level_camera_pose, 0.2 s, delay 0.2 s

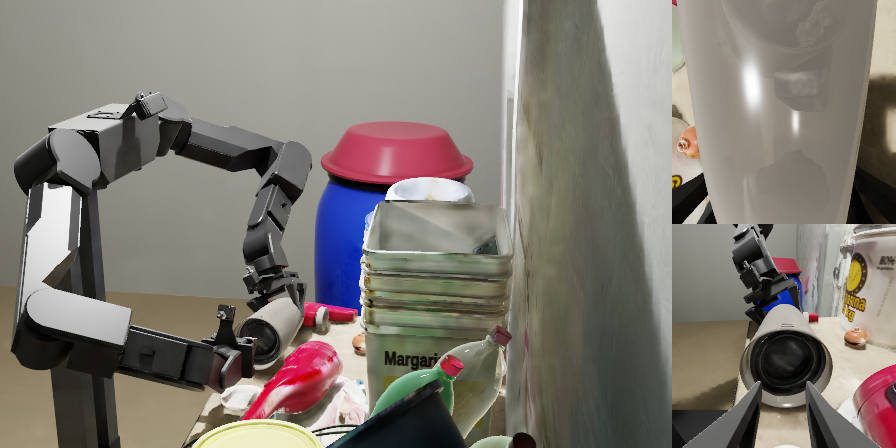R -177 777 1615, 28 8 96, 96 0 -28, 35. L -111 824 1833, 32 79 -52, -84 49 22, 79. Camera 882, 0 31 95, 100 0 0
R456694654528508596596500472035 L472706708532579448416549522079

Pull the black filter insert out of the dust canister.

R457698654529509595596501470036 L472706708532579448416549522038
